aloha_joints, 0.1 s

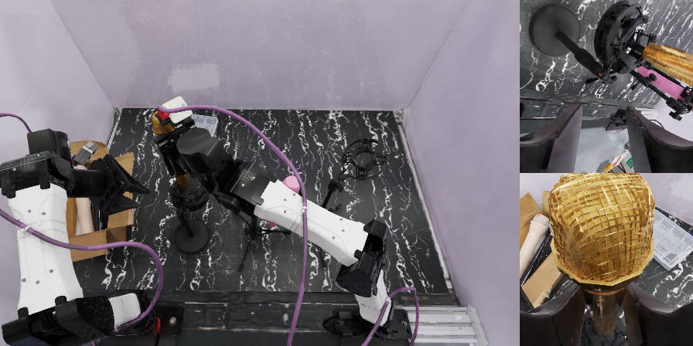R joints 62 115 122 -19 19 8, 320 202 358, 71 67 -21, 67 -74 -6, 34. L joints 20 75 89 -85 31 -25, 237 286 273, 43 -38 -82, 51 -65 57, 43. Camera -82 4 899, 53 0 -85, 1 -100 1
[0.355, 1.315, 1.555, -1.484, 0.534, -0.428, 0.50, 1.087, 2.011, 2.134, -0.330, 0.330, 0.140, 0.39]

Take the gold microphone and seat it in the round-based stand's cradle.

[0.355, 1.307, 1.553, -1.479, 0.508, -0.388, 0.49, 1.088, 2.010, 2.133, -0.325, 0.340, 0.135, 0.00]
